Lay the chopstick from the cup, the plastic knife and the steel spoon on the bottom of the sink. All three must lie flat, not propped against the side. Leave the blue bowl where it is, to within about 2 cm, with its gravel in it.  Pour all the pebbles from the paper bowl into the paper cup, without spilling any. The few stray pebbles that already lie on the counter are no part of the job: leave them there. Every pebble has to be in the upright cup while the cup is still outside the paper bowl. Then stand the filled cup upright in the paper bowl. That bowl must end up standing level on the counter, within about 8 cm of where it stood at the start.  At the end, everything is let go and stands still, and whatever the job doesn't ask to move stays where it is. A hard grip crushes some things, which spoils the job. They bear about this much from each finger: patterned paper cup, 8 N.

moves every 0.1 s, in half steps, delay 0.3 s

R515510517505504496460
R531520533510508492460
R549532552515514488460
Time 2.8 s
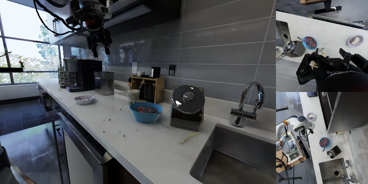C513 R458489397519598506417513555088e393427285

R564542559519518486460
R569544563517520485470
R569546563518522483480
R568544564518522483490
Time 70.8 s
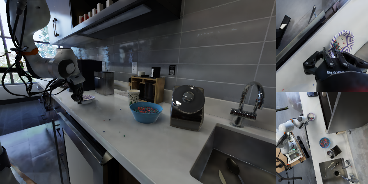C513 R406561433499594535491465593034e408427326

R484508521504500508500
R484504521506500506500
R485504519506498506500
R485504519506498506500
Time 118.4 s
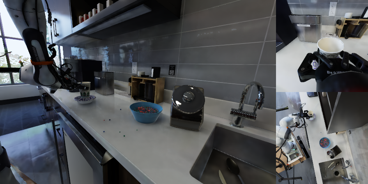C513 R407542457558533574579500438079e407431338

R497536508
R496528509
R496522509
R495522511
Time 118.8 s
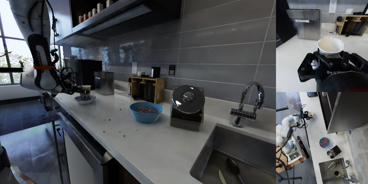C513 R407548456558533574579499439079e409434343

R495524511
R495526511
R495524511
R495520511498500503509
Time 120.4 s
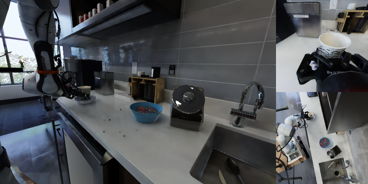C513 R407553458558534574579500438088e410437348

hold
R498498496
R496498492
R489498483
R485496476
R480496465
R478494457
R467488437
R457482421
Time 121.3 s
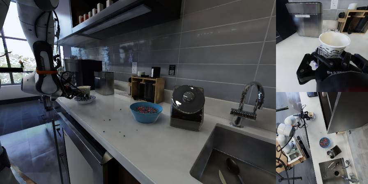C513 R404554457557534575580500440088e409437348

R463478425
R470436430504504501500
R481400435504506501500
R490386446504506501500
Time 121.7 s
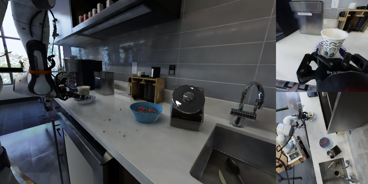C513 R399555451557535575580498440088e407436347

R497388455
R504422462
R509456468
R512484472
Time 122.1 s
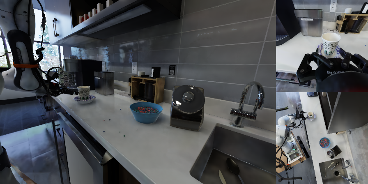C513 R393545446558534574579500438088e402431337

R511498476
R509504479
R508502481
R508498484
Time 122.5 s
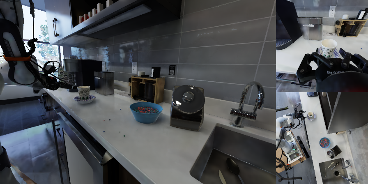C513 R393537444558532575579500439088e399427327

R507494490
R504494493
R504498498
hold
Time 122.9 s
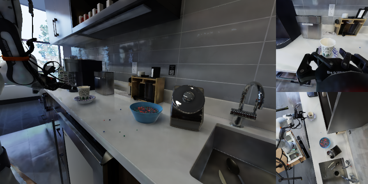C513 R394537442558534574579500438088e399427326

hold
hold
R498502503
R498502503
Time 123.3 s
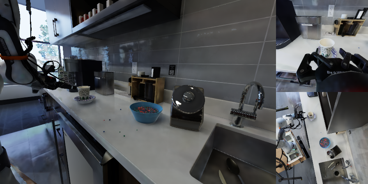C513 R395536441558534574578500438088e398427325

R498502503
R498502503
R498502503
R498502503
R498502503
R498502503
R498502503
R498502503
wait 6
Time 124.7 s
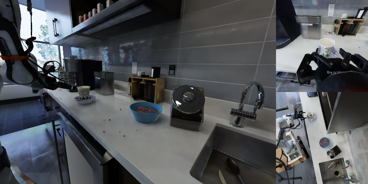C513 R394537442558534574578500438088e398427325

done
